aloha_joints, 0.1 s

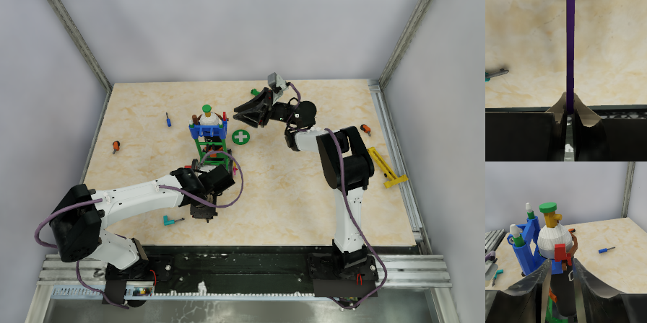R joints 20 121 71 83 -63 37, 414 -1 241, 8 96 26, 99 -5 -13, 24. L joints -56 84 54 -51 -12 -53, 150 99 62, 25 -2 -97, -4 -100 0, 5. Camera -158 -46 946, 49 4 -87, 1 -100 -4
[-0.982, 1.473, 0.942, -0.882, -0.213, -0.920, 0.06, 0.343, 2.120, 1.238, 1.456, -1.102, 0.640, 0.27]

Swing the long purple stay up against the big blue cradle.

[-1.059, 1.358, 1.013, -0.990, -0.376, -0.976, 0.00, 0.343, 2.120, 1.238, 1.456, -1.102, 0.640, 0.25]
